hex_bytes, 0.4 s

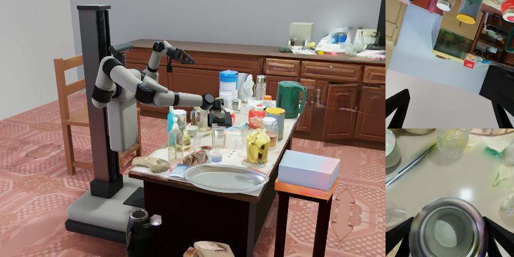R 133 674 1876, 0 75 66, 100 0 0, 73. L -10 382 2100, 88 36 -31, 20 31 93, 89. Camera 786, 0 34 94, 100 0 0

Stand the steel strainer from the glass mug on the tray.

9467FE672800800800446800800800800800800032
